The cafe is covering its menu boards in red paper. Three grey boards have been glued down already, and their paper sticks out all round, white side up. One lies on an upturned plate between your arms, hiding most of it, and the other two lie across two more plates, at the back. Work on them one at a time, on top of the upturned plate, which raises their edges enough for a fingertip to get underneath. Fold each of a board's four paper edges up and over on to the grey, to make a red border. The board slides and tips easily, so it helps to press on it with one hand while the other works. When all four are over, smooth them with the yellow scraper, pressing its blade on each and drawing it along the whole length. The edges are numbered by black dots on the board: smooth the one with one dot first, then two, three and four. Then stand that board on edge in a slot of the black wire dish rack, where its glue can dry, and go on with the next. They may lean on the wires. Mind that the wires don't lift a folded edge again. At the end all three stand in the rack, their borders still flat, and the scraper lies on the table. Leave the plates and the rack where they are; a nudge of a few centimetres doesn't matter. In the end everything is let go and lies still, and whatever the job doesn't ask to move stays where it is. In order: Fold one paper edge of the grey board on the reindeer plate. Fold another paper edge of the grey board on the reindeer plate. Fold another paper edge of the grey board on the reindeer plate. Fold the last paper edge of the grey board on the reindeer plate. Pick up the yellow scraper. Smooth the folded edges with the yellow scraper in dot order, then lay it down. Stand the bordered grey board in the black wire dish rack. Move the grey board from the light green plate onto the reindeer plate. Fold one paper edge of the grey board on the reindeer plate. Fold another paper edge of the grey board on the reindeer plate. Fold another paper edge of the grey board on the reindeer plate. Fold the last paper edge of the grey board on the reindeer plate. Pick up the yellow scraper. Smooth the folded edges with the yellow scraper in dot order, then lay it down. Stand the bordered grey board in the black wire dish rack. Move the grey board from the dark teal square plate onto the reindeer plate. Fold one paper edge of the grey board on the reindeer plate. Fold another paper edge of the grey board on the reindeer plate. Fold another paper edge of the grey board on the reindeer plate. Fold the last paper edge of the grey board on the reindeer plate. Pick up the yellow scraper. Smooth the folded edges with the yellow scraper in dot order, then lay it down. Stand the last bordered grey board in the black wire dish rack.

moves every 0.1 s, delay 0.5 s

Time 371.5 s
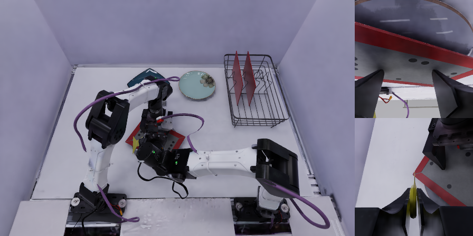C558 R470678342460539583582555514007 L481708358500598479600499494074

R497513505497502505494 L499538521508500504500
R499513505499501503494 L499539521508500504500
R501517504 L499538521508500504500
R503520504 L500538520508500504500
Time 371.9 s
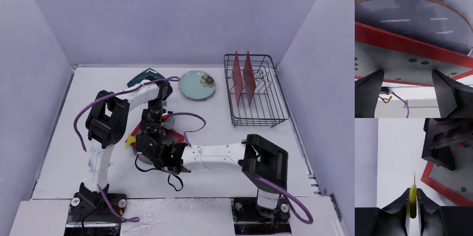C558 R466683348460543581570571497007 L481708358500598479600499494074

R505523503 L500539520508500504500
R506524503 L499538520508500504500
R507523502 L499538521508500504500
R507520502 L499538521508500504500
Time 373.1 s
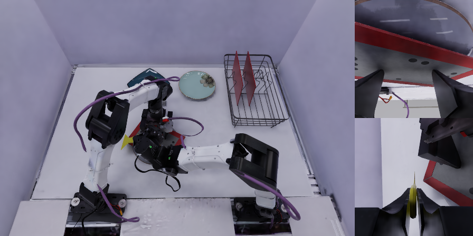C558 R463687348458541581565576495007 L481708358500598479600499494074

L500538520508500504500
L500539520508500504500
L499538520508500504500
R501506498500500499494 L499545523509500504500
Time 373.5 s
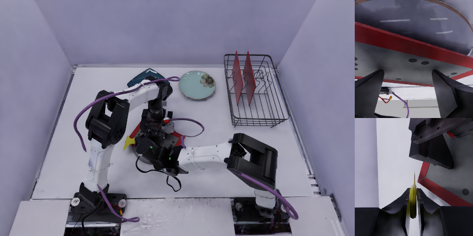C558 R465691349459543581566575494007 L481708358500598479600499494074

R502512497500500498494 L499551525510501504500
R505519495500499494494 L499551525510501504500
R507523494499499492494 L499551525510501504500
R511526493498498489494 L497551526510501505500
R516532491498498485494 L495551527511502506500
R525532485498498485494 L495551527511502506500
R534531480498498485494 L496551526511502506500
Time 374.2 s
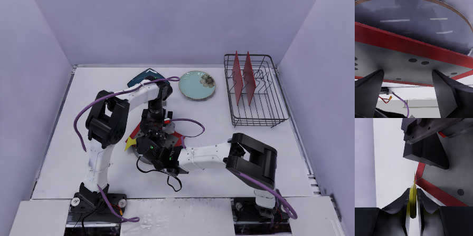C558 R466693349460544581567574493007 L481708358500598479600499494074

R545530475498498484494 L496551526511502506500
R553528471498498482494 L496551526511502506500
R555527469498497481494 L495551527511502506500
R555527469498497481494 L495551527511501506500
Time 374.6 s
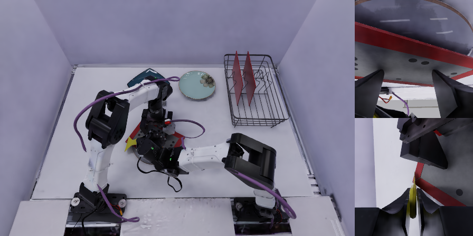C558 R466693349459543581566575493007 L481708358500598479600499494074

R555527470499498481494 L495551526511502506500
R555526470499498481494 L496551526511502506500
R555526470499498481494 L496551526511502506500
R556525471499498481494 L496551526511502506500
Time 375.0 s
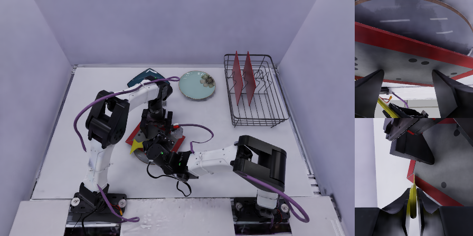C558 R475694344458542581564577493007 L481708358500598479600499494074

R556525472500498482494 L495551527511502506500
R556525473500498482494 L495551526511502506500
R556524473500499482494 L495551526511502506500
R556524474500499482494 L496551526511502506500
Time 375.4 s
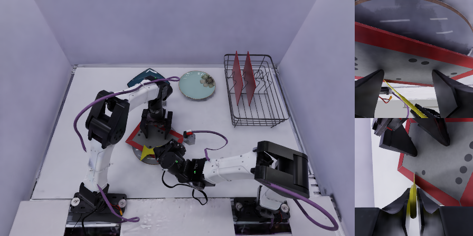C558 R487694337458543580564576493007 L481708358500598479600499494074

R556524474500499482494 L495551526511502506500
R557523475500499483494 L495551526510502506500
R548517480501501487494 L497551526510502506500
R538510486502502491494 L498551525510502505500
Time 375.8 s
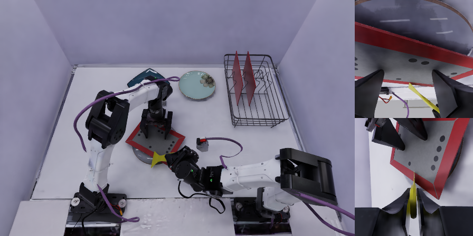C558 R498694330457543580565576494007 L481708358500598479600499494074

R527504492502503493494 L499538518508501504500
R520498496502503494494 L499525512505501503500
R515490499502503496494 L500513506502500501500
R510482500503503500494 L500501500500500500500
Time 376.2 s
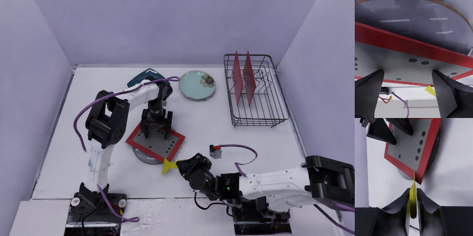C558 R509693323457544579565575494007 L481708358500598479600499494074

R506468501503503501494 L500483500
R502455501503503501494 L500465500
R500459502503502501494 L499462501502500500500
R502471502503502500494 L497463498503499501500
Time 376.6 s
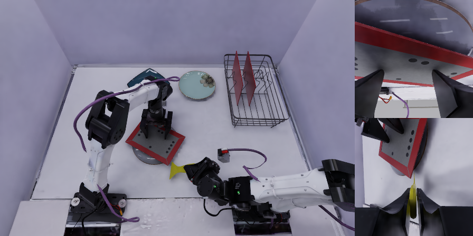C558 R515694321459546579568573493007 L481708358500598479600499494074

R506489501503502497494 L493472493
R506494502503502496494 L492478492501499502500
R503491502503502498494 L492483493501498503500
R501488502503502499494 L492484494502498503500
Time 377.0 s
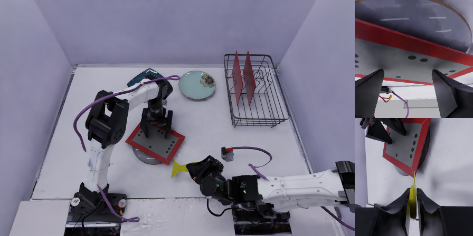C558 R515687321458544579566575493007 L481705359500598480600499494074

R500486502503502500494 L492484493502498503500
R500485502503502500494 L492487493501498503500
R499486502504502501494 L492491493500499504500
R500487502504502501494 L492496493499499504500
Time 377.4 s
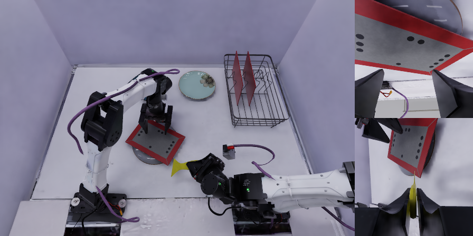C558 R516684321459545579567574493007 L481698359502599483600497494074

R500487502504502501494 L493497493499499504500
R499488502503502501494 L493497493499499504500
R499489502503501501494 L493497494499499504500
R500491502 L494497495499499503500
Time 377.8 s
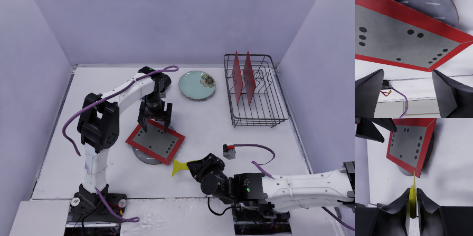C558 R516684321459546579568573492007 L481694359503599486600496495074

R501497501 L496497496
L498498497
hold
hold
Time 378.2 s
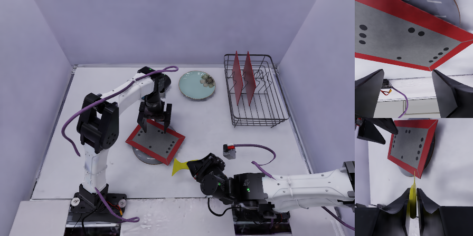C558 R516682321460544581567574493007 L480694358502599485600497496074

hold
R497499510 L496498495507498499500
R495497520499500499494 L491496490515495499500
R492495533498499499494 L491494489520494498500
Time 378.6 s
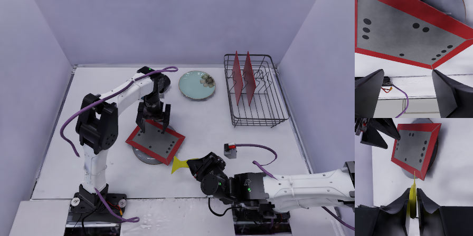C558 R516680321460542581566575493007 L479693357500599485600499496074

R488494540496498500494 L497491499524494497500
R483493540496495501494 L503496508524493497500
R481493539496493502494 L504503511521493498500
R481494539497492503494 L504506510520493499500
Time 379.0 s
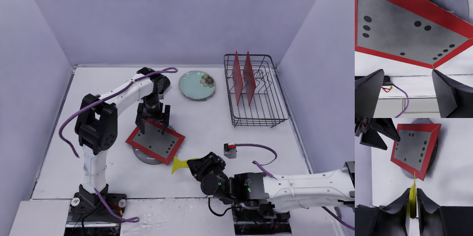C558 R517680323462542582568573494007 L477694353498599485600501497074

R482494541498492504494 L505503511521493499500
R483494528499492505494 L506501513517494498500
R481494528500492505494 L507499514517494498500
R479494531500492506494 L506500515518494498500
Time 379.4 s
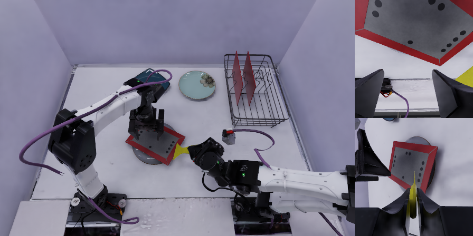C558 R517680338468546583570570488007 L474690347499600505600501502074

R479495543501494506494 L505502512519494499500
R482494533501495506494 L506500512516495499500
R477493530502494507494 L507498516517494499500
R472491531502494508494 L507499517518494499500
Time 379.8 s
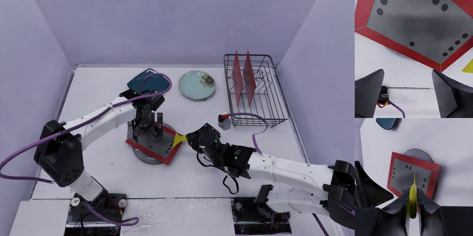C558 R515681348467549581571569487007 L474690346499598519600500507074

R469492541502495508494 L506500514520494500500
R477493532502496507494 L506499514516495499500
R474493529502496507494 L507496517518494499500
R471491529502496508494 L507497518519493499500
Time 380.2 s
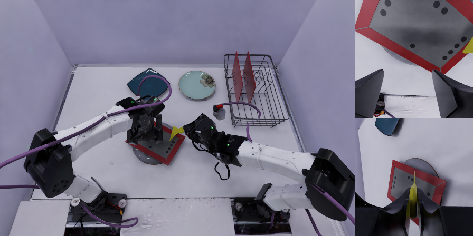C558 R512683358467551580571569486007 L474690345497595531599500510074

R464491538502496508494 L506499516520493500500
R473493530502497507494 L507498515517494499500
R473494527501497507494 L506496517518493498500
R470493526501497507494 L506496518519493499500
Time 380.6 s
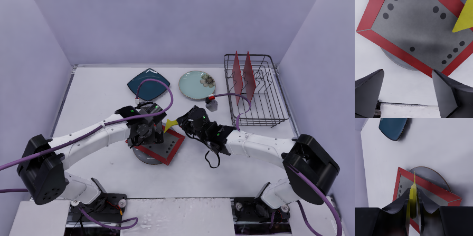C558 R506684368465550579570570486007 L474690345495591542599500513074

R463493532500497508494 L507496516521493499500
R463504530499497507494 L509495516525492499500
R467514525498497507494 L510495517528490499500
R478526515497498506494 L512494517530489499500
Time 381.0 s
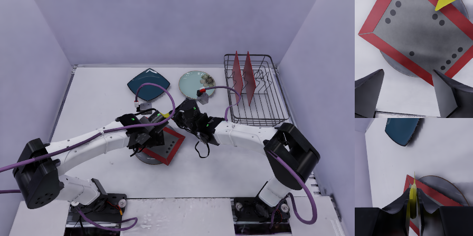C558 R498684376464549579569571487007 L474691345491585553599500517074

R485533509498498506494 L514493518532487499500
R490520504500498507494 L513499518528488499500
R491507503501498507494 L510508517524489499500
R494500501501497507494 L505519515518491499500
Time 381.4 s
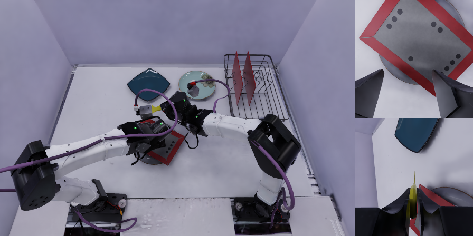C558 R487684386462548579567573488007 L475691345488575565598499519074

R495499500501497506494 L505524514513493498500
R495500500500498506494 L506524513509495500500
R496502499499498505494 L507521511506497502500
R497503499499498504494 L508517510504498504500
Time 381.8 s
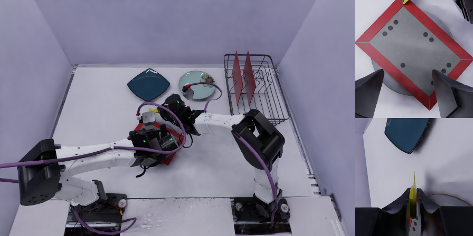C558 R485692388462549578568572487007 L478692346482559579597495525074

R499504499499498503494 L506517509503499506500
R500504500 L505518508502499507500
R501503501 L505517508502499507500
R502501502 L504516504499500505500
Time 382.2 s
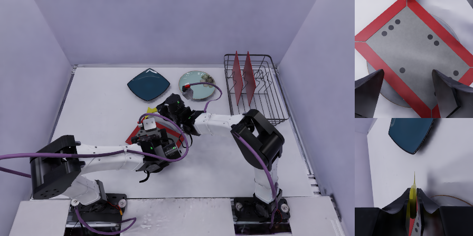C558 R484691388460547579565575488007 L478700347478554581596495529074

R502500502 L502520497494501504500
L499523491491501504500
L499523491490501504500
L498525489489502504500
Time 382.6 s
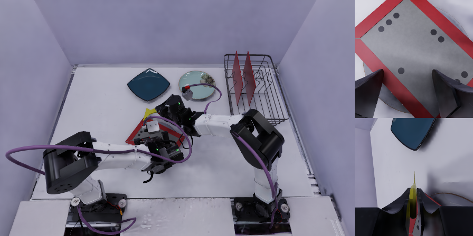C558 R483692387457547577564576489007 L478704348474552581595501530074

L498527487488502504500
L497529485486502504500
L496531483485502504500
L495534481483503504500
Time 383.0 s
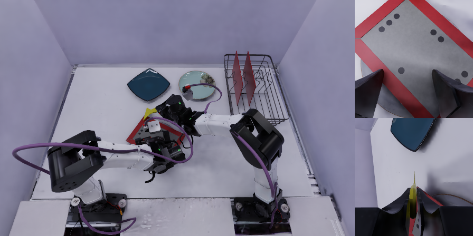C558 R483692387457547577563577489007 L478704348473551582595501531074

L495536479482503505500
L495536479482503505500
L495535479482503504500
L494535479482503505500
L495535479482503505500
L495535479482503505500
L494535480482503505500
L495535480482503505500
L495535479482503505500
R501506503499500499494 L491536476481502504500
R502513506499499498494 L488537473480502503500
R505520503497499496494 L488537473480502503500
R506524500496498494494 L489537473480503504500
R510528494494498490494 L489537475480502505500
R514536491493498487494 L486537476480502507500
R523535485493498487494 L487537476480502507500
R532535480493498487494 L487537476480502507500
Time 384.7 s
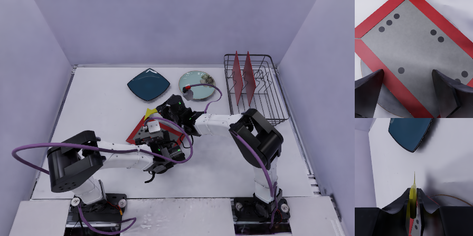C558 R484694389458547577563577488007 L477704348474551582595500531074

R543535474492498487494 L487536476480502506500
R551533469492498486494 L487536476480502506500
R554532466491498486494 L487537475480502507500
R552532464491497486494 L488536475481502507500
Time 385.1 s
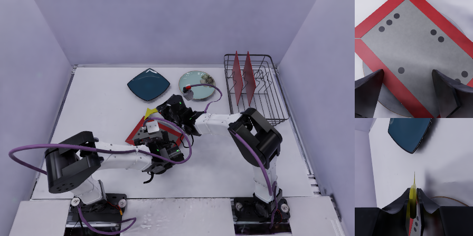C558 R484694389457547577563577488007 L477704348474552582595500531074

R550531463491497486494 L488536476481502507500
R548532463491496486494 L487536476481502507500
R548532462491496487494 L487536476481502507500
R548532462491496487494 L487536476481502507500
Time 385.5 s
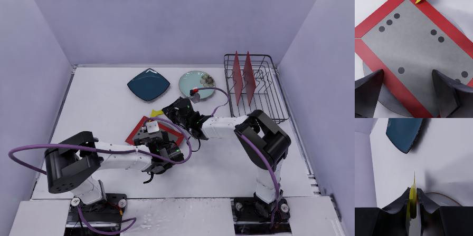C558 R494694385458545578561578488007 L477704348474552582595500531074

R548532462491496487494 L487537476481502507500
R546531462491495487494 L487536477481502507500
R545531462491495488494 L487536477481502507500
R545531462491495488494 L487536477481502507500
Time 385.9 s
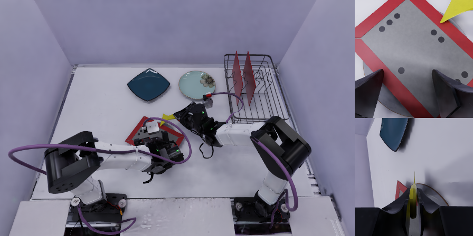C558 R504694380459546579562578486007 L477704348474552581595500531074

R545531461491495488494 L487537476481502507500
R544530461491495489494 L487536476481502507500
R535523467493495491494 L488537476481502506500
R525515474495495494494 L490537476481502505500
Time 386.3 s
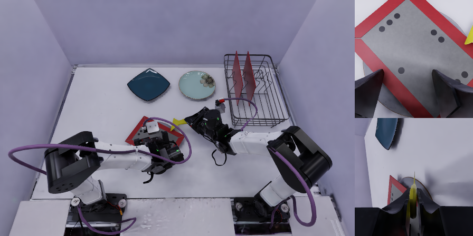C558 R516694373460546579562577486007 L477704348474552581595500531074

R514500481497494496494 L490537476481502505500
R507481489501495500494 L490537476481502505500
R500473495504495502494 L490537476481502505500
R492465499503495502494 L490537476481502505500
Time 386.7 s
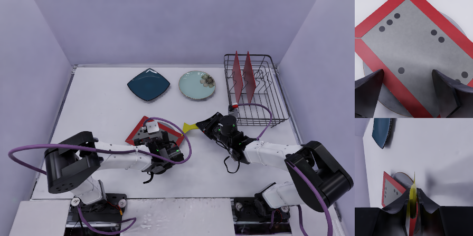C558 R529694367460546579562577486007 L477704348474552581595500531074

R485463502501495501494 L490537476481502505500
R486467503500495500494 L490537476481502505500
R474472506501491502494 L490537476481502505500
R463483505499486502494 L490537476481502505500
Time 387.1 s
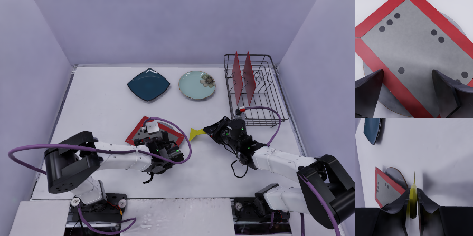C558 R535692363460548578564576486007 L477704348474552581595500531074

R457490506498484502494 L490537476481502505500
R451491508499482503494 L490537476481502505500
R449490508500481504494 L490537476481502505500
R445488510502480504494 L490537476481502505500
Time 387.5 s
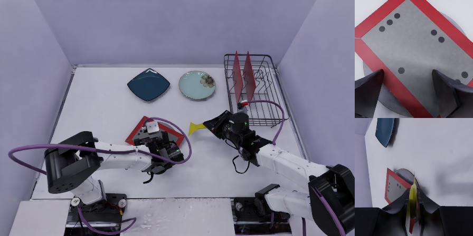C558 R534685365459547579563577487007 L477704348474552581595500531074

R455485507503483504494 L490537476481502505500
R454482507505483505494 L490537476481502505500
R452481506505482506494 L490537476481502505500
R444482509505480507494 L490537476481502505500
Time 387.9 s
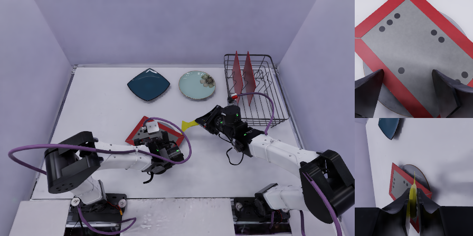C558 R524685368451550572564577490007 L477704348474552581595500531074

R454484505504483506494 L490537476481502505500
R454484503504482506494 L490537476481502505500
R452482502505481506494 L490537476481502505500
R444482504505479507494 L490537476481502505500
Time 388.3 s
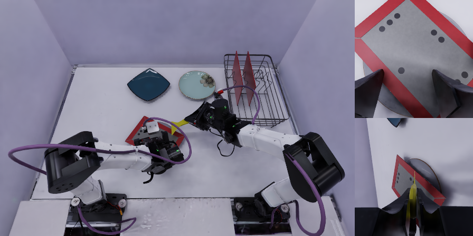C558 R513686370442551563563577496007 L477704348474552581595500531074

R454486499504482505494 L490537476481502505500
R455488495503482505494 L490537476481502505500
R453487495503482505494 L490537476481502505500
R445487497504480506494 L490537476481502505500
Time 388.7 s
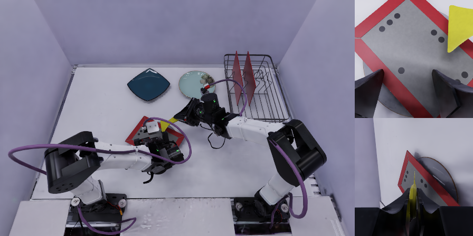C558 R500686374431549554560580504007 L477704348474552581595500531074

R456490493503483505494 L490537476481502505500
R458494489502482504494 L490537476481502505500
R457494487502482504494 L490537476481502505500
R449491490503480505494 L490537476481502505500
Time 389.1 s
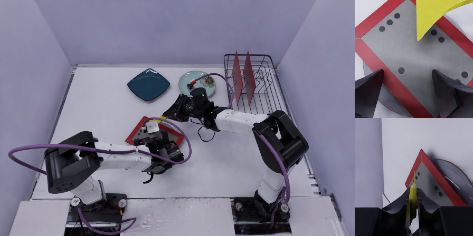C558 R489686375424547545557582511007 L477704348474552581595500531074

R458493488503483504494 L490537476481502505500
R465500485502484503494 L490537476481502505500
R472504485501486502494 L490537476481502505500
R472505488502487503494 L490537476481502505500
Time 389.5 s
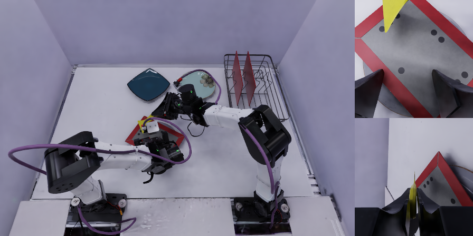C558 R476686376417543535551584519007 L477704348474552581595500531074

R476502488502489503494 L490537476481502505500
R482503487502491502494 L490537476481502505500
R486500489503492503494 L490537476481502505500
R488497492504493503494 L490537476481502505500
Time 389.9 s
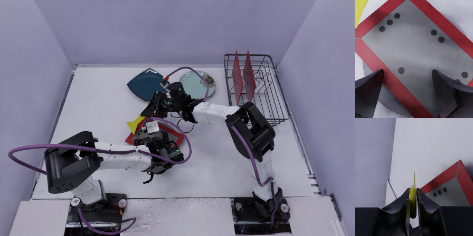C558 R465687375412540525546585525007 L477704348474552581595500531074

R489497494504494504494 L490537476481502505500
R489497494504494504494 L490537476481502505500
R489497494505494504494 L490537476481502505500
R489499493504494504494 L490537476481502505500
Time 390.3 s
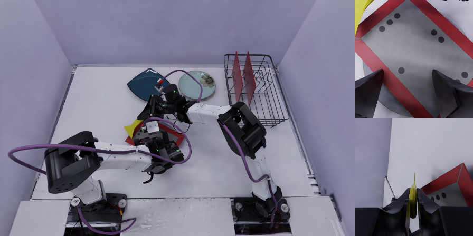C558 R462693374411542520546585525007 L477704348474552581595500531074

R490499493504495504494 L490537476481502505500
R490497492504495503494 L490537476481502505500
R491495491503495503494 L490537476481502505500
R491495491503495503494 L490537476481502505500
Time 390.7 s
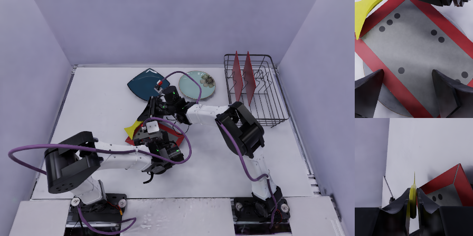C558 R462695374411542520546585526007 L477704348474552581595500531074

R492495491503495502494 L490537476481502505500
R492495490503495502494 L490537476481502505500
R493496491502495502494 L490537476481502505500
R494497493501496502494 L490537476481502505500
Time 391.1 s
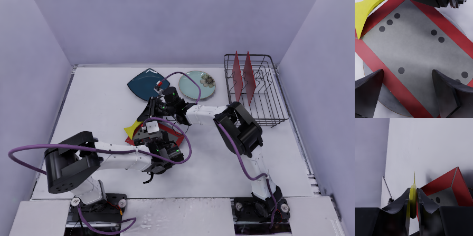C558 R461696375411540520545585527007 L477704348474552581595500531074

R498498497 L490537476481502505500
L490537476481502505500
L490537476481502505500
R501500502 L490537476481502505500
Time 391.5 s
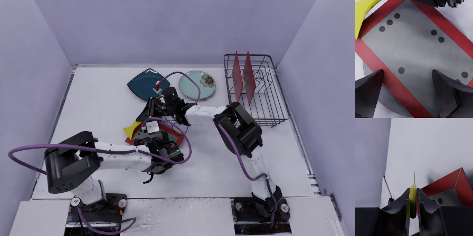C558 R460695373410539519543585529007 L477704348474552581595500531074

R501500502 L490537476481502505500
R501500502 L490537476481502505500
R501500502 L490537476481502505500
L489537476481502505500
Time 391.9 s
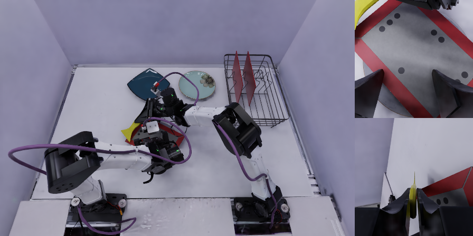C558 R459695372409538517541586531007 L477704348474552581595500531074

R499506500499500499494 L489536475480502505500
R497512498499499498494 L489535474480502504500
R499518497498500496494 L490535474480502504500
R502520498498500494494 L490536474480502504500
R506521503499503493494 L489535475481502506500
R510525508499505491494 L487534475481502507500
R515524516499504492494 L487534475481502507500
R519524525499504492494 L487534475481502507500
R524523533499504492494 L487534475481502507500
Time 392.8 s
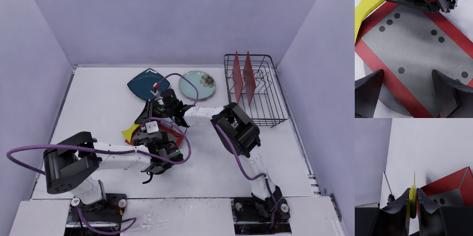C558 R459697371409538515541586530007 L477704347474552581595500531074

R531523540499505492494 L487534475481502507500
R535523543499505491494 L487534475481502507500
R535523541498504491494 L487534475481502507500
R532524537497503491494 L487534475481502507500
R531524535496503492494 L487534475481502507500
R531524533496503492494 L487534475481502507500
